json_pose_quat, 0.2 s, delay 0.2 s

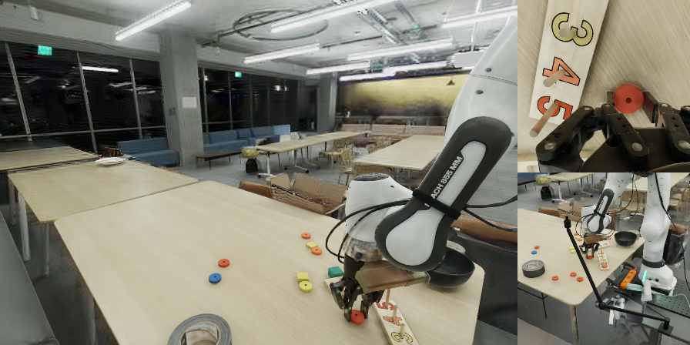R 406 51 14, -1 1 -100, 55 83 0, 37. Camera 217 571 498, 68 -69 -25, -72 -70 -1
{"arm": {"position": [0.406, 0.051, 0.014], "rotation": [0.004, -0.289, -0.957, -0.002], "gripper": 0.037}}

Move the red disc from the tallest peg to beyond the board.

{"arm": {"position": [0.405, 0.048, 0.012], "rotation": [0.001, -0.290, -0.957, -0.003], "gripper": 0.025}}
